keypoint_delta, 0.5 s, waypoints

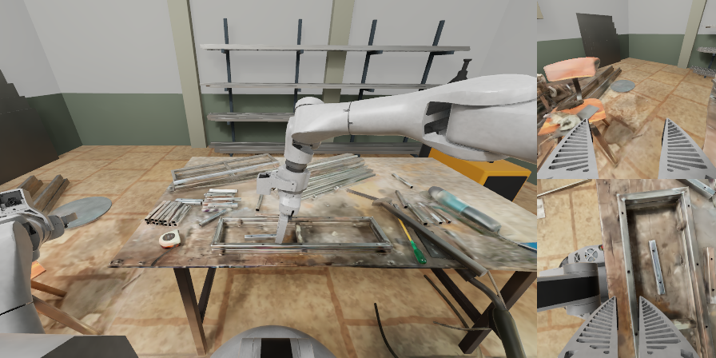R 38 477 529, -14 99 2, 11 0 99, 34. L -630 403 484, -60 44 67, 75 3 66, 119. Base. Camera 565, 0 46 89, 100 -1 0

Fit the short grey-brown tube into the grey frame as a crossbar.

R500500500500500504499500495 L500500500 B525503500
